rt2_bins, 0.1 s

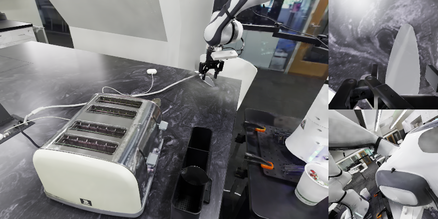R 414 -379 21, -2 -1 -100, 80 60 -2, 74. Camera 383 631 464, 23 -79 -57, -95 -30 4

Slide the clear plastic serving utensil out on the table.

0 128 128 127 128 128 128 43
